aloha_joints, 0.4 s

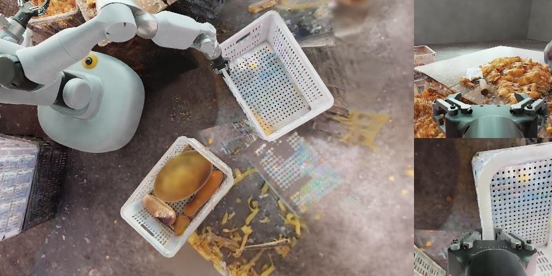R joints -147 -38 22 58 81 -16 -29, 277 -751 265, -20 -30 -93, 60 -79 13, 21. L joints 105 -79 -33 -128 -9 14 4, 416 201 438, 95 -15 -28, -15 -99 0, 102. Camera -41 -905 1438, -1 14 -99, 26 -96 -14
[1.827, -1.380, -0.568, -2.239, -0.165, 0.240, 0.071, 1.00, -2.573, -0.664, 0.388, 1.012, 1.408, -0.271, -0.508, 0.21]

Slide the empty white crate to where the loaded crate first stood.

[1.827, -1.380, -0.568, -2.239, -0.165, 0.240, 0.071, 1.00, -2.494, -0.746, 0.442, 1.172, 1.513, -0.443, -0.481, 0.00]
